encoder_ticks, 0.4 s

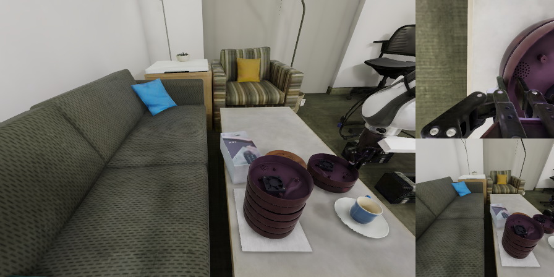R joints -14 85 -2 -64 12 149 -16, 645 -170 70, 0 7 -100, 17 98 7, 18. Camera 264 472 547, 82 -13 -55, -17 -98 -3
1888,3018,2030,1325,2183,3745,1866,18

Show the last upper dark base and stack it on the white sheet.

1887,3051,2028,1377,2183,3732,1872,18
